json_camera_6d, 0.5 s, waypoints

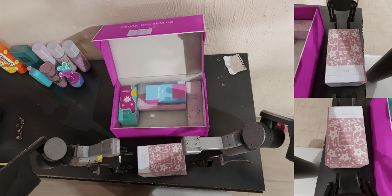R 152 187 728, -45 39 80, -4 -91 42, 36. L -62 212 760, 75 24 61, 5 90 -42, 37. Camera 838, -19 -41 -89
{"right": {"position": [0.152, 0.187, 0.728], "rotation": [-0.890, -0.160, -0.427, -0.038, -0.907, 0.420], "gripper": 0.036}, "left": {"position": [-0.062, 0.212, 0.760], "rotation": [0.657, -0.350, -0.668, 0.051, 0.905, -0.423], "gripper": 0.037}}

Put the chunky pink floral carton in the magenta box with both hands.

{"right": {"position": [0.131, 0.191, 0.737], "rotation": [-0.890, -0.158, -0.428, -0.047, -0.902, 0.429], "gripper": 0.035}, "left": {"position": [-0.037, 0.211, 0.763], "rotation": [0.656, -0.348, -0.670, 0.046, 0.904, -0.425], "gripper": 0.035}}
